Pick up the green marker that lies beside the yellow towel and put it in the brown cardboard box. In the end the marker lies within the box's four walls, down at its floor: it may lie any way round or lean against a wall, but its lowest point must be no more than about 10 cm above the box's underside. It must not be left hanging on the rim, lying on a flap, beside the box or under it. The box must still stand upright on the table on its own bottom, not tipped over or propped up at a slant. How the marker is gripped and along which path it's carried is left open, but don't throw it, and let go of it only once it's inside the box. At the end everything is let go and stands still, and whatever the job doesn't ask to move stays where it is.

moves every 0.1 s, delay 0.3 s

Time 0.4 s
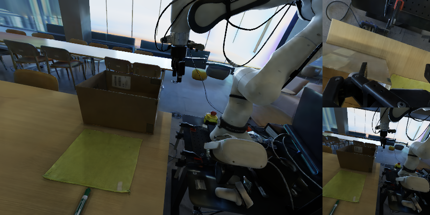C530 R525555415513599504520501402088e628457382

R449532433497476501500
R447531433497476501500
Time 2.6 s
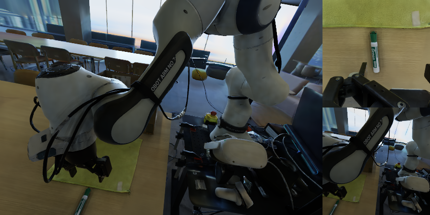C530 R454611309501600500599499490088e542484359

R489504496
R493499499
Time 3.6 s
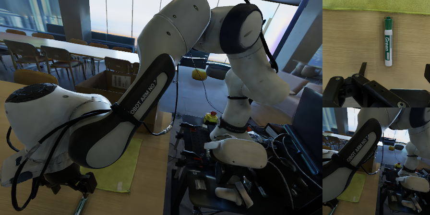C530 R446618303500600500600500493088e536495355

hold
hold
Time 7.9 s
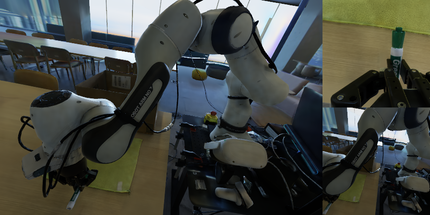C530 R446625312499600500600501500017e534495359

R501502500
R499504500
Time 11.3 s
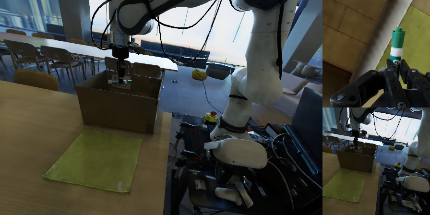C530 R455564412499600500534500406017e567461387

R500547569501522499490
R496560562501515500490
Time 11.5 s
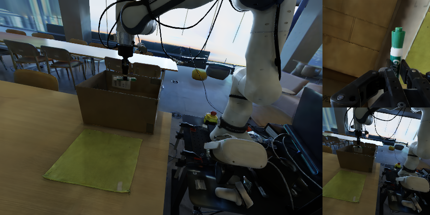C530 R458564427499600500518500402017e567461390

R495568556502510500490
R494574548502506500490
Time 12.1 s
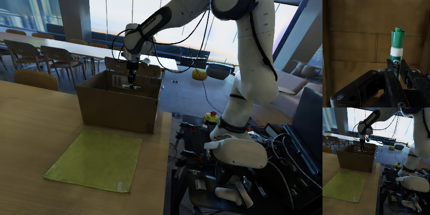C530 R462589452501600499495499400017e554470399

R491575521
R490568516
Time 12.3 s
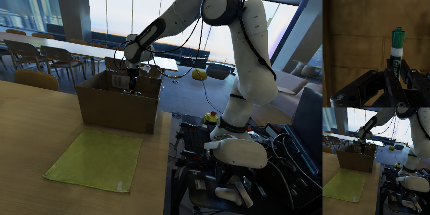C530 R463601457501600499495499400017e548476402

R489561514
R489551511
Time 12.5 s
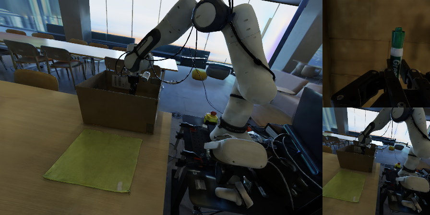C530 R464614460502600499494499400017e543482405

R489543509
R489531508
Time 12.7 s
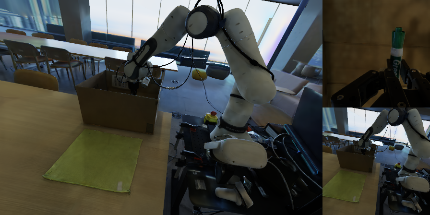C530 R464624462502600499494499400017e539488408

R489523507
R490512507
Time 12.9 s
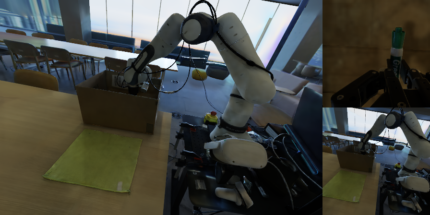C530 R464632462502600499494500400017e537493409

R491505506
R492501506
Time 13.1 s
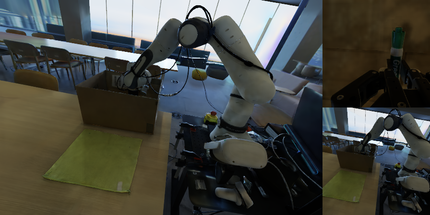C530 R463638463502600499494500400017e535496410

R493499505
R493499504
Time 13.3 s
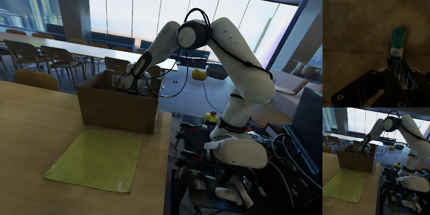C530 R463640463502600500494500400017e534498411

R494500504
R495500504
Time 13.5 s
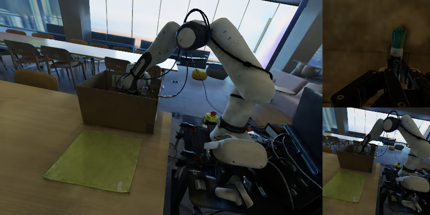C530 R463640463502600500494500400017e534499411

R497501503
R499501502
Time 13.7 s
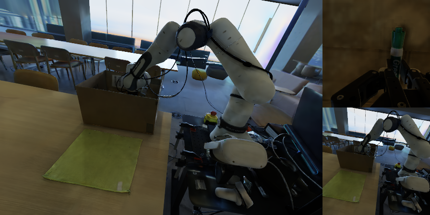C530 R462639463502600500494500400017e534499411

R499501500
hold
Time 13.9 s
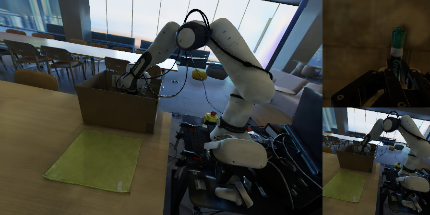C530 R461639464501600500494500400017e534499411

R500500499500500500537
R500500500500500500537
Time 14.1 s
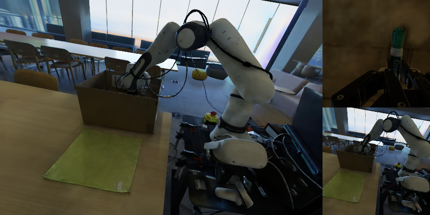C530 R461640464501600500494500400017e534499412

R501499500500500500537
R501499500500500500528
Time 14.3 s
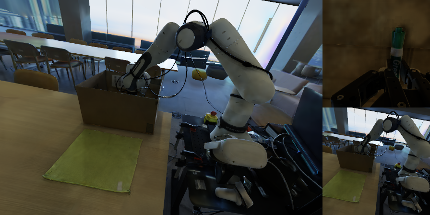C530 R461640464500600500494500400017e534499412

R501500500500500500518
R501500500500500500508
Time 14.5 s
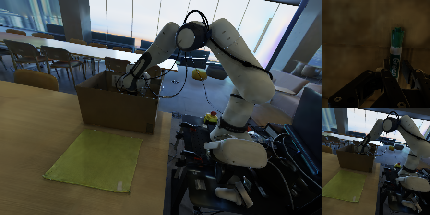C530 R461640464500600500494500400026e534499412

hold
hold
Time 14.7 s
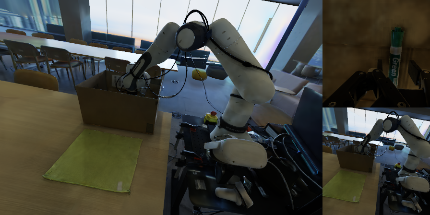C530 R461640464500600500494500400050e534499412

hold
hold
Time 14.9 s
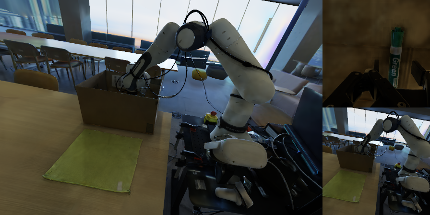C530 R461640464500600500494500400054e534499412

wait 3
R501488499500500500506
R501477499500500500506
R501457499500500500515
R503440499500500500510
R507425497499500498520
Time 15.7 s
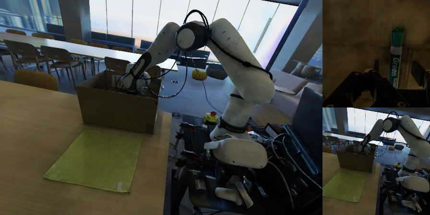C530 R461639464500600500494500400057e534499412

R513417495499500497511
R516414493499499496517
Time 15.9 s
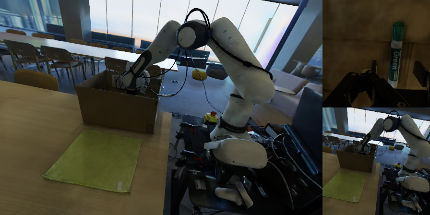C530 R459637465499600501494501400061e534498412

R518415492500499495507
R519417491500500495506
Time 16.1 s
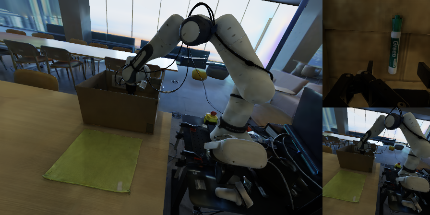C530 R457626466496600500494500400076e538492410

R518419492500500495500
R518421492501501495500
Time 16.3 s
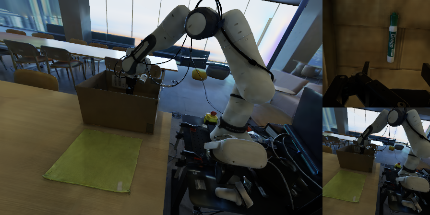C530 R456613466496600500495499400085e542486409

R518422493501502495500
R516428494501502495500
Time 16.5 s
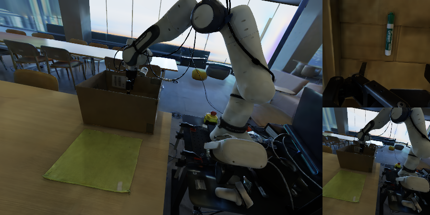C530 R456601466496600499496499400088e546480407

R514434495501503495500
R513455497502503495500
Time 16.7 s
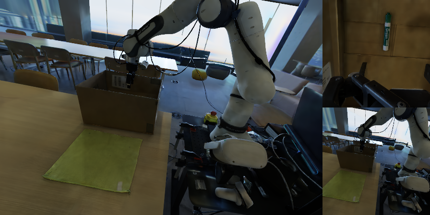C530 R457590465496600499497499400088e550475405

R511474499502503495500
R511490499502503494500
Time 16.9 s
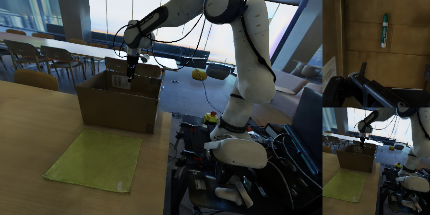C530 R458580465496600498497498400088e554472404

R510497499502503494500
R509498500502503494500
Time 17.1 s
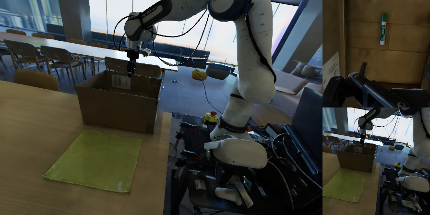C530 R458572464495600498497498400088e556469403

R509498500502503495500
R506498500501502496500
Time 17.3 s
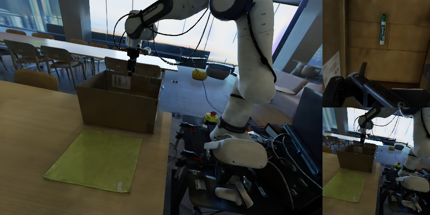C530 R458571464495600498497498400088e557469403

R504497500501502498500
R502497501
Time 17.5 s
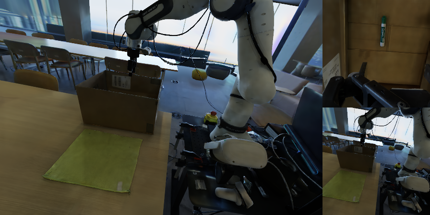C530 R460571464497600499496499400088e557469402

R500498501
hold
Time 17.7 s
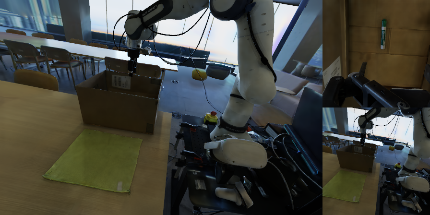C530 R460571464499600500495500400088e557469402

hold
hold
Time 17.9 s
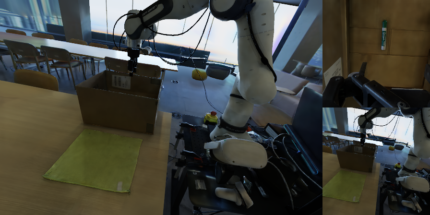C530 R461571464500600500494500400088e557469402

hold
hold
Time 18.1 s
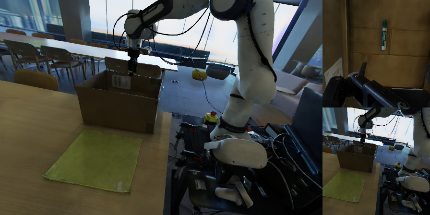C530 R461571464500600500494500400088e557469402

hold
hold
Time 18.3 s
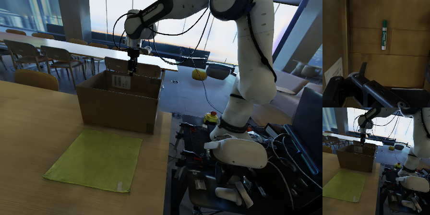C530 R461571464500600500494500400088e557469402

hold
hold
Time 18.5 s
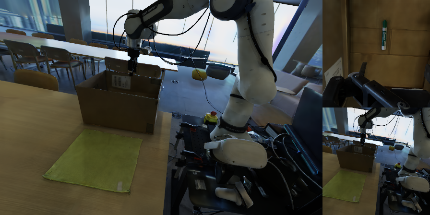C530 R461571464500600500494500400088e557469402

hold
hold
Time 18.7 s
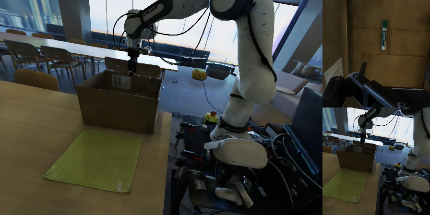C530 R461571464500600500494500400088e557469402

hold
hold
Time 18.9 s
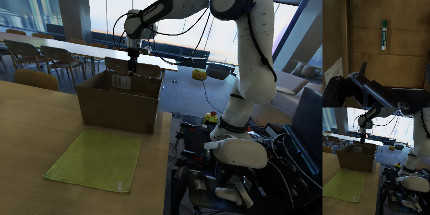C530 R461571464500600500494500400088e557469402

hold
hold
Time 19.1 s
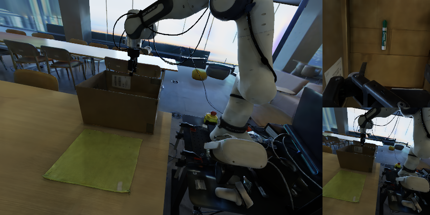C530 R461571464500600500494500400088e557469402

done
